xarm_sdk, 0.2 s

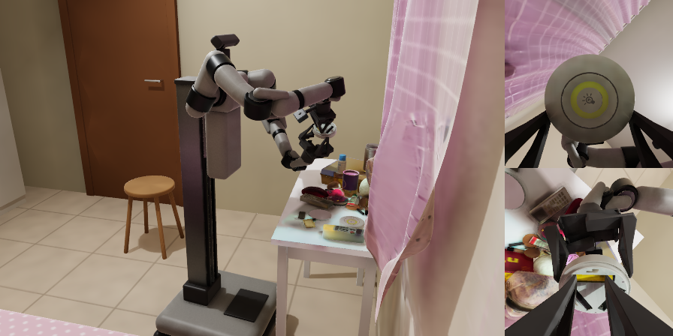R 406 70 324, -13 45 -88, -64 64 42, 31. L 402 87 298, 38 -17 91, -72 56 40, 88. Base. Camera 730 -1480 728, -34 88 -34, 93 36 0
right.set_servo_cartesian([405.7, 70.4, 324.1, 154.4, 11.5, -140.7])
right.set_gripper_position(295)
left.set_servo_cartesian([402.2, 86.9, 298.3, 23.9, 5.4, 54.4])
left.set_gripper_position(827)
base.move(0.0, 0.0, 0.0)

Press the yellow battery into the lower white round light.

right.set_servo_cartesian([405.8, 68.6, 335.5, 154.3, 11.6, -140.6])
right.set_gripper_position(528)
left.set_servo_cartesian([403.0, 88.2, 296.2, 24.5, 5.5, 54.6])
left.set_gripper_position(661)
